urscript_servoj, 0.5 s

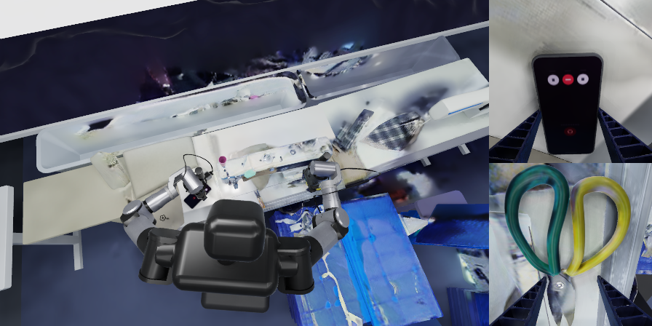R joints -39 -47 24 -58 -59 78 -17, 394 -385 13, 2 1 -100, -95 -32 -2, 67. L joints -30 46 -42 -103 46 88 81, 293 224 13, 0 0 -100, -63 -78 0, 74. Camera 38 -43 1338, 33 1 -95, 7 -100 1
servoj([-0.6822, -0.8257, 0.4205, -1.0126, -1.0310, 1.3624, -0.2907]) # right
rq_move(90) # right
servoj([-0.5190, 0.8086, -0.7307, -1.8062, 0.8084, 1.5332, 1.4061]) # left
rq_move(72) # left

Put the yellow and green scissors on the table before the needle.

servoj([-0.6768, -0.8267, 0.4226, -1.0280, -1.0296, 1.3629, -0.2803]) # right
rq_move(193) # right
rq_move(118) # left
